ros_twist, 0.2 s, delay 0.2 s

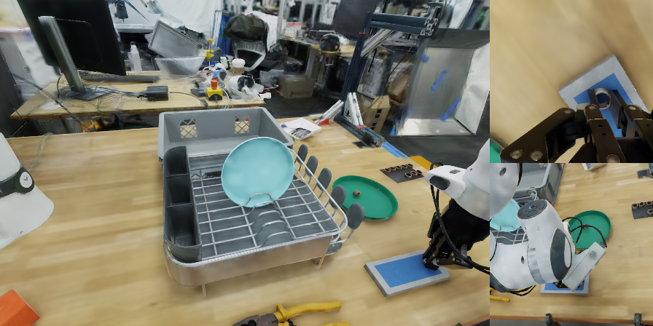R 324 58 31, 0 -1 -100, -85 53 0, 18. Camera 125 539 480, 79 -20 -58, -21 -98 5

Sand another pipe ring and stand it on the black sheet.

twist: {linear: {x: -0.006, y: 0.086, z: -0.004}, angular: {x: 0.00, y: 0.00, z: 0.00}}
gripper: {position: 0.000}
